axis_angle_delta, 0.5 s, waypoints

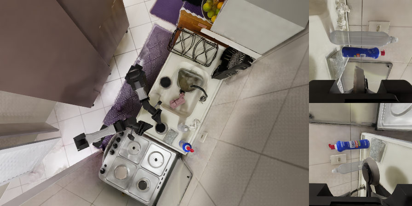R 340 -17 273, 91 8 -41, -41 -4 -91, 46. L 400 23 201, 98 -21 -8, 8 1 100, 24. Camera 345 42 1466, -5 9 -99, 89 46 0

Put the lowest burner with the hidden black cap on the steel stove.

right position: 0.7 0.7 0.2; rotation: 0.33 -0.94 0.08 12.6; gripper: 4.9
left position: 0.0 0.0 0.0; gripper: 1.3
